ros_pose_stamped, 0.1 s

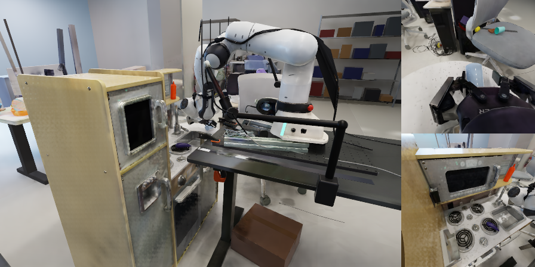R 538 -387 32, -19 -79 -59, -97 24 -1, 74. Camera -58 940 523, 43 -83 -36, -89 -46 -1
pose: {position: {x: 0.5382, y: -0.3867, z: 0.0315}, orientation: {x: 0.549, y: -0.703, z: 0.283, w: 0.354}}
gripper: {position: 0.0737}

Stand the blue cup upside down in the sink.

pose: {position: {x: 0.5501, y: -0.3830, z: 0.0170}, orientation: {x: 0.558, y: -0.679, z: 0.302, w: 0.369}}
gripper: {position: 0.0740}
